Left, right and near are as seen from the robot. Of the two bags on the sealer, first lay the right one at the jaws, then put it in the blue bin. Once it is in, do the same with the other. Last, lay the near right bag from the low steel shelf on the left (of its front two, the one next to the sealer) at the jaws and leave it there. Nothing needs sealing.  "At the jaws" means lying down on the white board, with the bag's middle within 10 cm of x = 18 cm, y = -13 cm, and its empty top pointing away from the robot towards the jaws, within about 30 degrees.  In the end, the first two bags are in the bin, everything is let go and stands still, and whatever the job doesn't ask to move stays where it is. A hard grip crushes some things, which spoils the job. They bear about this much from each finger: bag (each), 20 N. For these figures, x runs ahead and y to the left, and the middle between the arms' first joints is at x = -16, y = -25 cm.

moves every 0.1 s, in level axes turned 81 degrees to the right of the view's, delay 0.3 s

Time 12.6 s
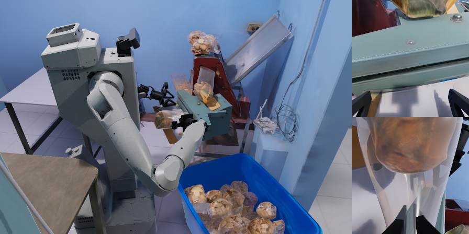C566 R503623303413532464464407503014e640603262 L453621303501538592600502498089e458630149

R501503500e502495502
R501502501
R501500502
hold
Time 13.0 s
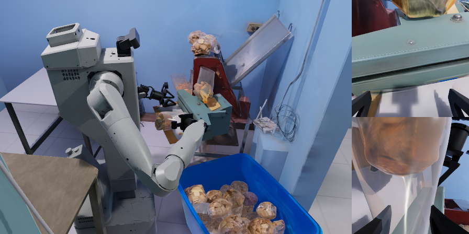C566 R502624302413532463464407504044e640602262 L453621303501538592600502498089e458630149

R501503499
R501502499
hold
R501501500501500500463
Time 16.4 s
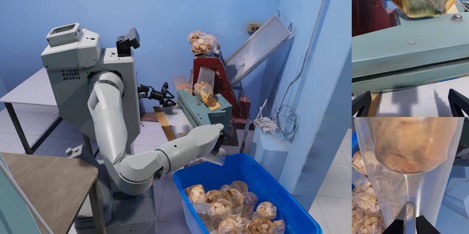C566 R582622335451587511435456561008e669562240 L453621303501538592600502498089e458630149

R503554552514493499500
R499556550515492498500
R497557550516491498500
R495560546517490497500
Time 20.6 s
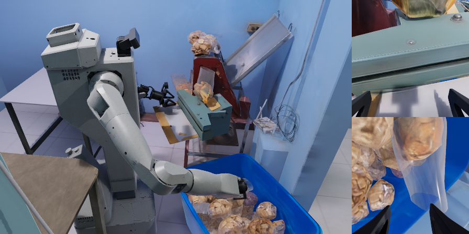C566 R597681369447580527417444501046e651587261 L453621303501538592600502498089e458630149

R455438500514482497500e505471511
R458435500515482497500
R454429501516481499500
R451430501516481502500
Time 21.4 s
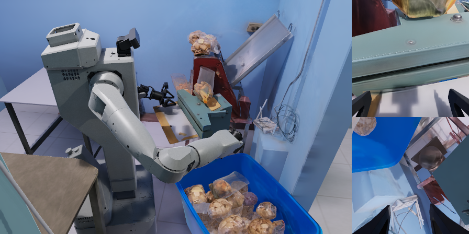C566 R555633368437574525431461439046e652571269 L453621303501538592600502498089e458630149

R443441496519479514500
R442443496518478519500
R440450492516477521500
R440458492514478524500
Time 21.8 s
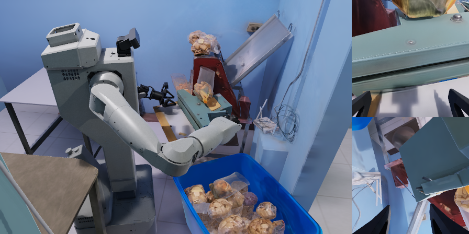C566 R535612366422559521455470416046e650567275 L453621303501538592600502498089e458630149

R439463490511479527500
R442474490507481525500
R445481490504483523500
R454488491501488516500
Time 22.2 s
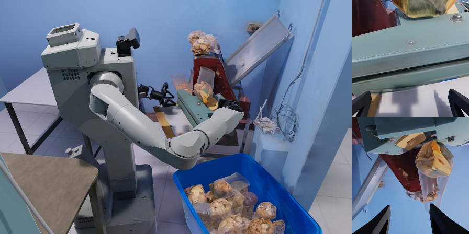C566 R513589363404527504491483402046e641568284 L453621303501538592600502498089e458630149

R461493493500493511500
R478497495500496505500
R493498499
R502500502
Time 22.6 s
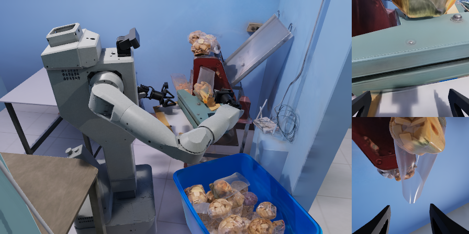C566 R493582359401499485515490402046e626577293 L453621303501538592600502498089e458630149

R503501503
R503500502
R502500501
hold
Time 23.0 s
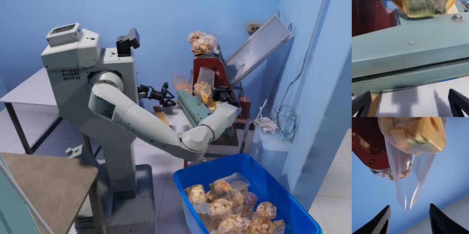C566 R488581358402496482518490402046e622578295 L453621303501538592600502498089e458630149

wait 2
R490500498500499499490
R479499496500499497490
R467498494501498497495
R458497490501497498500
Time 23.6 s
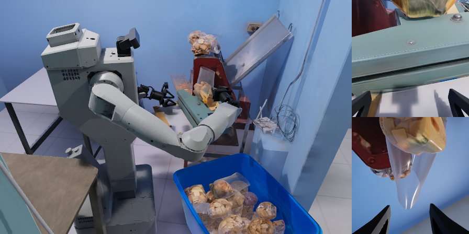C566 R489581358402496482518490402044e621578295 L453621303501538592600502498089e458630149

R457497489
R462500489e478495513
R471501493e483494510
R477498495501500499500
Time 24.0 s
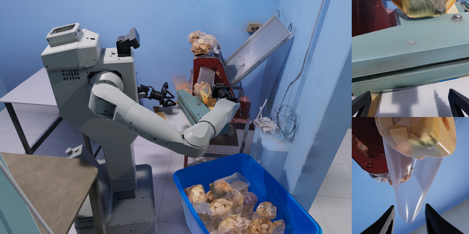C566 R479580357402499481519490402036e616578298 L453621303501538592600502498089e458630149

R487494499
R494497500
R497500499
R498500499
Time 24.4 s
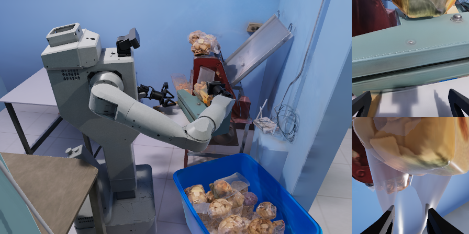C566 R469581354402500480520490403036e610577302 L453621303501538592600502498089e458630149

R497500499
R497500499
R497500499
hold
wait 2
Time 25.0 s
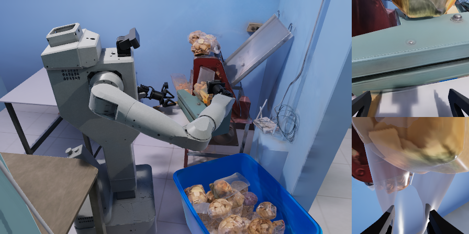C566 R468581354402500480520490402036e610576302 L453621303501538592600502498089e458630149

hold
R500500500500500500472
R500500500500500500472
R500500500500500500484
hold
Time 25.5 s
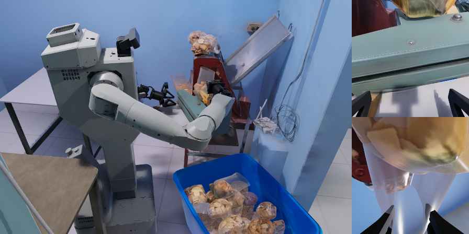C566 R468581354402500480520490402030e609576302 L453621303501538592600502498089e458630149

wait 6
R501491500
R501481500
R502465499499500500500
R504452497498499501500
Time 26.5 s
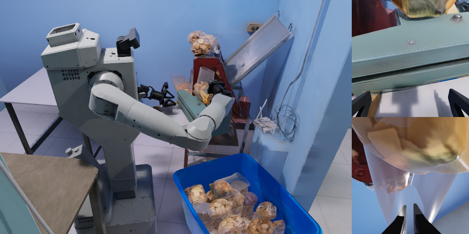C566 R468581354402501480520490402008e609576302 L453621303501538592600502498089e458630149

R519458480486498498500
R535472468474498494500
R548500457467497489500
R550520456465498486500
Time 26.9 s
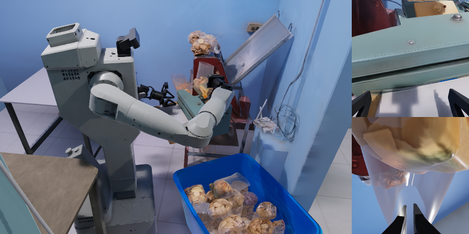C566 R467569352402502480520485403008e612572303 L453621303501538592600502498089e458630149

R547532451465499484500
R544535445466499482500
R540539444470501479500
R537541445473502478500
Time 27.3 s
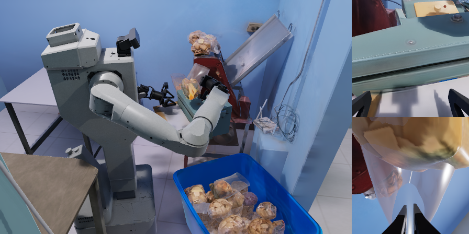C566 R482568336403508475516441421006e628569294 L453621303501538592600502498089e458630149

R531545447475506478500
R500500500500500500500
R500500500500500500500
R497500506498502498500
